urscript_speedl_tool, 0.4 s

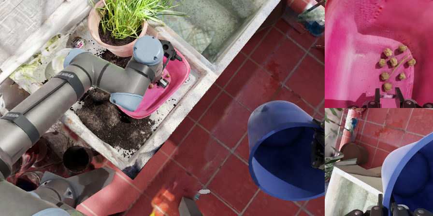R 334 527 47, 16 89 43, -30 46 -83, 12. L -39 891 252, -1 100 3, 80 3 -60, 25. Camera 960, 0 99 16, 100 0 0

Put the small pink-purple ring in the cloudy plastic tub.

speedl(in_tool([0.000, 0.000, 0.000, 0.00, 0.00, 0.00]), a=5) # right
rq_move(255) # right
speedl(in_tool([-0.026, 0.005, -0.046, 0.12, 0.09, 0.00]), a=5) # left
rq_move(213) # left
